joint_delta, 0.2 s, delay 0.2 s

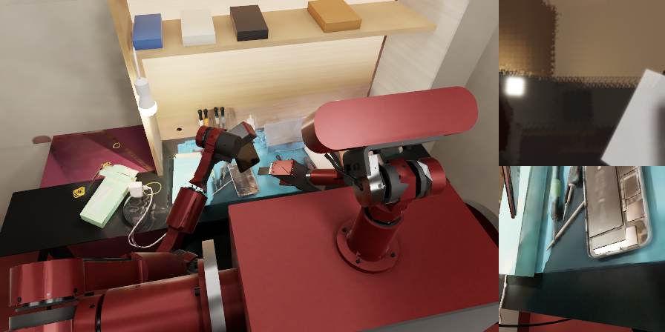R joints 116 -98 -102 -94 23 70 29, 509 -34 126, 62 55 -56, 3 -73 -69, 92. L joints -115 -113 122 -86 4 76 -50, 647 41 138, 55 -42 -73, 6 -84 53, 76. Camera -185 177 962, 66 -13 -74, -19 -98 0

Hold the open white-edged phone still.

R508470404502310492505500 L473478563579599563473486
